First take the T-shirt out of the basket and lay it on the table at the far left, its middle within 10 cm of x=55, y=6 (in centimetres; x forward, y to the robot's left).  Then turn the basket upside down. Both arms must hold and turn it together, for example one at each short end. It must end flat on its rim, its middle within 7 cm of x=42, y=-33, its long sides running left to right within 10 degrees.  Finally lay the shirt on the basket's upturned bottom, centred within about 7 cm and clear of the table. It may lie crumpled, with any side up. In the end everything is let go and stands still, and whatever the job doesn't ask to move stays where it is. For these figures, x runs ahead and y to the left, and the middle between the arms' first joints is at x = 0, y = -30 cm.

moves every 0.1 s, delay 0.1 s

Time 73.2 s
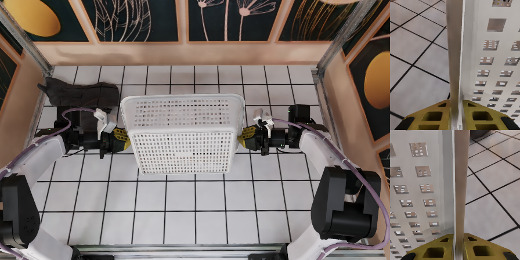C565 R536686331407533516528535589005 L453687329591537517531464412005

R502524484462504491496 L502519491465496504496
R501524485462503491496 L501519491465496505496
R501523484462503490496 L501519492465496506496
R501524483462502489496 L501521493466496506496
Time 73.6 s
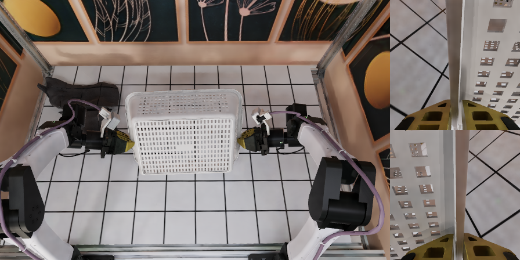C565 R537691331408538509531558575005 L453691328591541509534441427005

R501524482462502489496 L501522492465497507496
R501526482462501488496 L501523491465498507496
R502526482462500488495 L501523491465498507496
R502526482461499488495 L502523490465499507496
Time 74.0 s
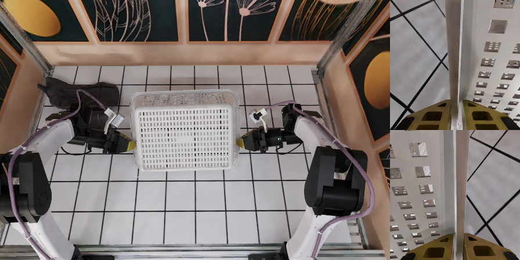C565 R537696331409541500534575556005 L454696328590545499537424447005

R502526481461499487495 L502523489465499508496
R502525480462498487495 L502522490467500508496
R502523478465497487495 L501520489469501508496
R501517478470496489495 L501515489475502507496
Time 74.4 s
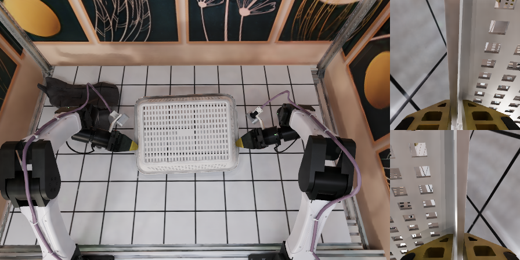C565 R538703332410543491537586534005 L454702328588545489540414470005

R501515477473496489495 L501513489478502507496
R501513477475495489495 L501512489480503507496
R501510478478495490495 L500510490483503506495
R501511478480494489495 L500511490486503507496
